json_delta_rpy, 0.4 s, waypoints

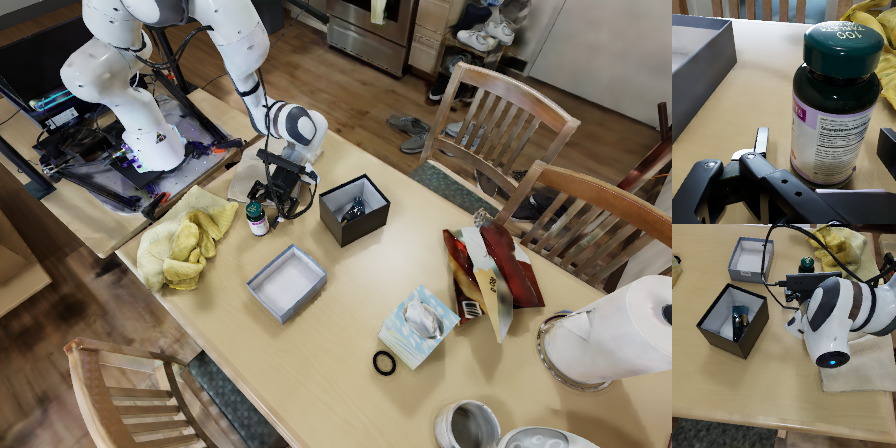R 461 -8 35, 13 -93 -36, -99 -14 0, 78. Camera 956 -307 836, -34 44 -83, 79 61 0

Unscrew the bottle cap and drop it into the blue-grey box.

{"arm": {"position": {"x": -3.4, "y": 14.9, "z": 80.9}, "rotation": {"roll": 20.4, "pitch": -4.1, "yaw": -15.2}}}
